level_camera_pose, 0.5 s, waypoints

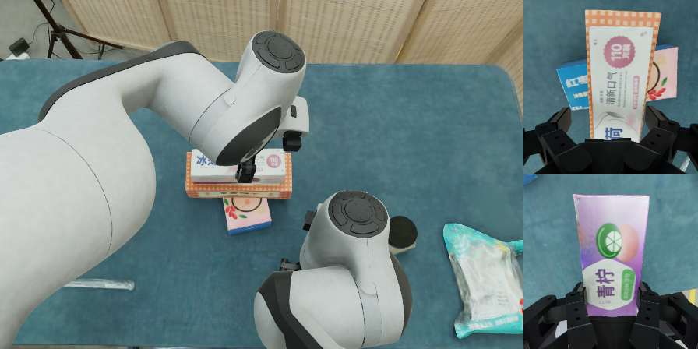R 101 751 61, -5 98 -18, 97 0 -23, 48. L -35 700 311, -19 98 1, 4 2 -100, 85. Camera 852, 1 93 36, 100 -1 0
R525688265495598482597500477048 L491675328481598501504502400085

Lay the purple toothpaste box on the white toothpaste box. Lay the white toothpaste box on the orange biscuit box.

R510671291484598486566500425008 L464654325540592501502500400085
